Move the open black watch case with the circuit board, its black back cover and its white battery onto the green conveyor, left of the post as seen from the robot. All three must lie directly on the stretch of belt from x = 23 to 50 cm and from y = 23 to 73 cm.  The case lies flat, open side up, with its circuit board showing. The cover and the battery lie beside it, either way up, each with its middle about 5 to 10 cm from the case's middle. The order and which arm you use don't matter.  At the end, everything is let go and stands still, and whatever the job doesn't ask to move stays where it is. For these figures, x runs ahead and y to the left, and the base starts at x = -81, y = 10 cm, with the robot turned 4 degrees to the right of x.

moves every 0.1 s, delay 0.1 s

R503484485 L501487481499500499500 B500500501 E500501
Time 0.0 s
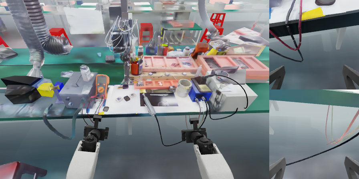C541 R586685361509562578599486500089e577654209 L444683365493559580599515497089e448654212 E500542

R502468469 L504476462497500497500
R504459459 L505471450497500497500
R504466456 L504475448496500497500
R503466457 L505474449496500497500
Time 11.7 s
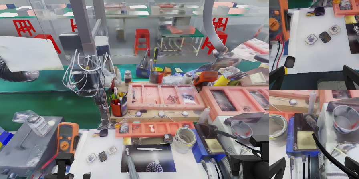C542 R596623302509561579599486500089e630623164 L450636288502574567600500497090e406620156 E500542

hold
hold
hold
hold
L504504510499508501483
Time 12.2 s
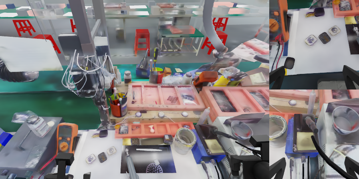C542 R596623302509561579599486500089e630623164 L450636288502574567600500497090e404619157 E500542

L509508520497516502483
L509510528497521503492e431474560
L510510530496523504500e427464569
L511513532496525504500e425456578
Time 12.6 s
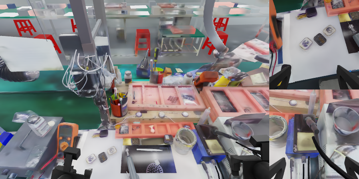C542 R596623302509561579599486500089e630623164 L453639293510576564598501482071e394616167 E500542

L514515535495528504500e425447589
L513515539495530505500e427439599
L513517542494533505500e431433607
L511520545494535506500e440433610
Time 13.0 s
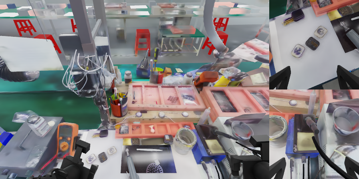C542 R596623302509561579599486500089e630623164 L457643299522578558593501463072e379609183 E500542

L508522548494536507500e451439608
L505527548494538508500e462447603
L503532548493540508500e472455600
L500539543492542509500e477459594
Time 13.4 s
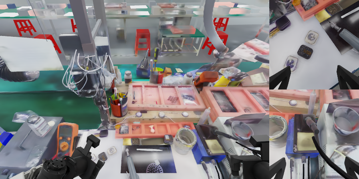C542 R596623302509561579599486500089e630623164 L463647305532580550584501446072e371602199 E500542

L495543540492543509500e481462589
L491543536492542510500e484464582
L487544531492537510500e486467572
L484544527493532509500e489470563
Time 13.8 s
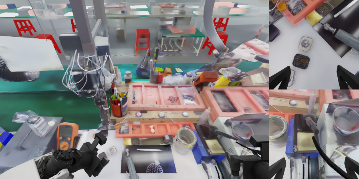C542 R596623302509561579599486500089e630623164 L467651310540581543574500433072e369600210 E500542

L482542523493527509500e490473554
L481539519494522509500e492475546
L481534517495518508500e493479538
L482530514496514507500e495482531
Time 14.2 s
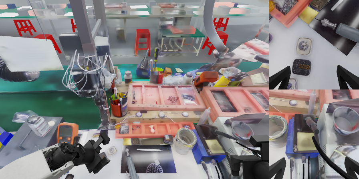C542 R596623302509561579599486500089e630623164 L467658313543584534563499422072e368597218 E500542

L483525512498510505500e496485523
L486518510499507504500e497489517
L490508508500503502500e498493510
L496498507
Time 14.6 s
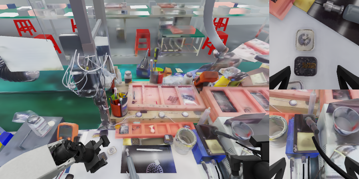C542 R596623302509561579599486500089e630623164 L463667315542587527555500416072e367594225 E500542

L500496502
L501499499
L501499498
L501499498
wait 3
L500502500
L499505500500501500500
L499507501
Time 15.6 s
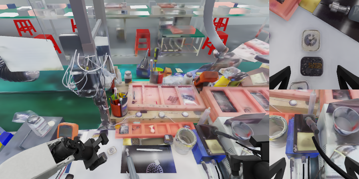C542 R596623302509561579599486500089e630623164 L462666317542586528555501416072e367593225 E500542

L498507502500501501500
L498505502
L500505501
L499505502e499496506
